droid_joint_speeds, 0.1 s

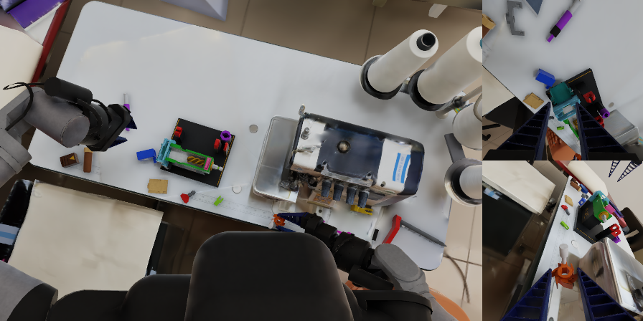R joints 16 -48 34 -99 46 -32 -79, 184 -103 59, 35 85 -39, 80 -6 60, 37. L joints -55 79 -61 -98 92 58 12, 397 275 167, 17 -21 -96, 71 -65 26, 37. Camera 145 -1 1159, 18 0 -98, 0 -100 0

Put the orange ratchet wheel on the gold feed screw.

[-0.28, -0.24, 0.31, -0.31, 0.45, 0.31, 0.07, 1.00, 0.00, 0.00, 0.00, 0.00, 0.00, 0.00, 0.00, 0.63]
